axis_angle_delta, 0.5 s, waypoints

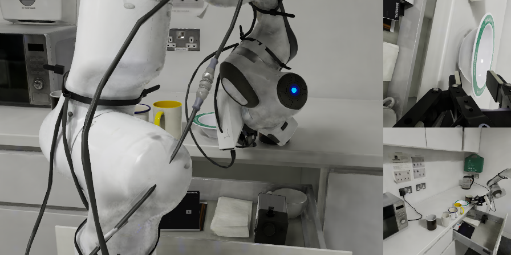R 609 -130 64, 80 36 -49, 45 19 87, 36. Camera -537 -186 435, 94 14 -31, 15 -99 0

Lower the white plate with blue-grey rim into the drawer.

position: 6.4 2.2 -3.4; rotation: -0.80 0.02 -0.60 0.4; gripper: 3.6
